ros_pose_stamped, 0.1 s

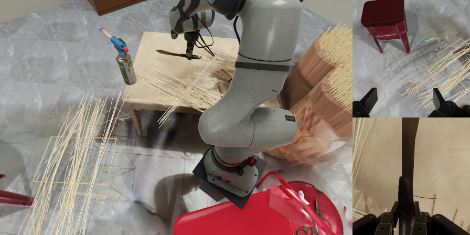R 448 -703 480, 0 0 -100, 43 -90 0, 27. L 347 368 801, 48 0 -88, 0 -100 0, 88. Camera 5 -2 1219, 31 -40 -86, -79 -61 0
right_pose: {position: {x: 0.4484, y: -0.7031, z: 0.4796}, orientation: {x: -0.976, y: -0.219, z: -0.002, w: 0.002}}
right_gripper: {position: 0.0272}
left_pose: {position: {x: 0.3471, y: 0.3682, z: 0.8008}, orientation: {x: 0.968, y: -0.001, z: 0.249, w: 0.000}}
left_gripper: {position: 0.0880}

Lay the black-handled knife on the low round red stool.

right_pose: {position: {x: 0.4432, y: -0.7016, z: 0.4797}, orientation: {x: -0.976, y: -0.219, z: -0.002, w: 0.002}}
right_gripper: {position: 0.0001}
